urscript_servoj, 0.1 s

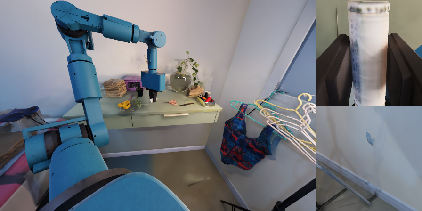R joints 70 -89 75 114 -31 -31 -153, 382 -417 -341, 92 0 -39, 1 -100 3, 72. L joints -81 58 75 -101 -146 79 -27, 397 485 58, 0 -1 -100, 14 -99 1, 18. Torso joints 0. Base. Head 47 29. Camera 36 39 327, 59 65 -47, 75 -67 1
servoj([1.2139, -1.5612, 1.3059, 1.9953, -0.5420, -0.5372, -2.6707]) # right
rq_move(0) # right
servoj([-1.4107, 1.0105, 1.3144, -1.7709, -2.5560, 1.3822, -0.4668]) # left
rq_move(191) # left
set_torso([0.000])
set_base([0.000, 0.000, 0.0000])
set_head([0.8236, 0.4981])

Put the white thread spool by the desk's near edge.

servoj([-1.4094, 1.0130, 1.3180, -1.7739, -2.5560, 1.3749, -0.4793]) # left
rq_move(242) # left
set_base([0.000, 0.000, -0.0005])
set_head([0.8214, 0.4982])
